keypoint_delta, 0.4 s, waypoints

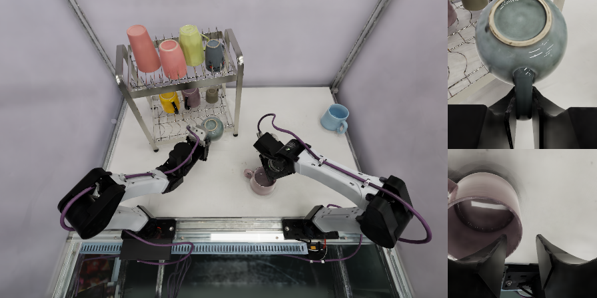R 186 751 314, 8 93 36, 95 -18 26, 37. L -86 723 447, 44 23 87, 89 3 -46, 14. Camera 848, -2 87 50, 100 2 0

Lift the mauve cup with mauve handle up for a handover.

R499520511488497505497498508 L541496597447458532470460511
